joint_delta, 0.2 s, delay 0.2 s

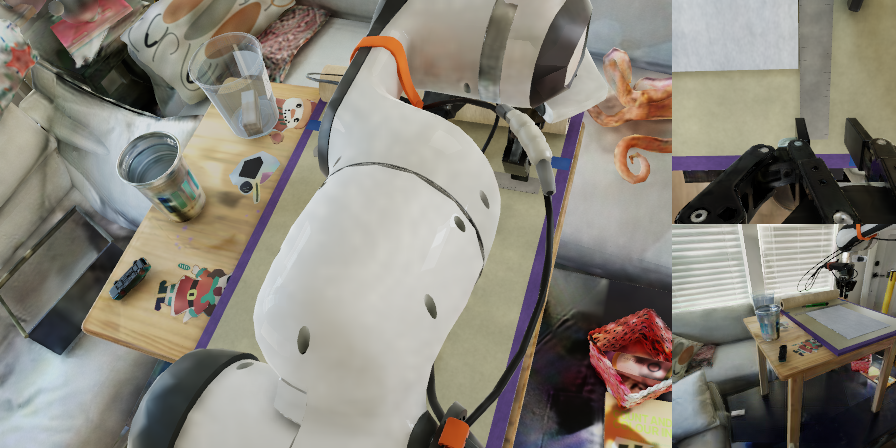R joints -20 26 2 -81 -1 106 88, 656 -210 56, -1 3 -100, 97 -26 -2, 33. Camera 151 -179 724, 51 26 -82, 13 -97 -22

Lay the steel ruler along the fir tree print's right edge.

R497483497455490539485499
